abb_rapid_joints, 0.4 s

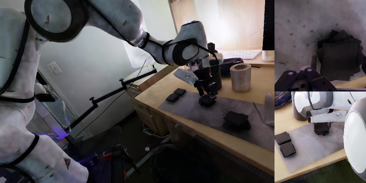R joints 9 45 3 -94 -4 140 10, 670 144 35, 0 -1 -100, -5 100 -1, 67. Camera 387 -373 457, -1 91 -42, 91 -17 -38
MoveAbsJ [9.2,44.9,3.3,-94.2,-4.2,139.7,10.4], vmax, fine, tool0;
g_MoveTo 67.1;

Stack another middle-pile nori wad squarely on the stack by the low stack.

MoveAbsJ [8.9,45.0,3.6,-94.0,-4.2,139.3,9.8], vmax, fine, tool0;
g_MoveTo 8.7;
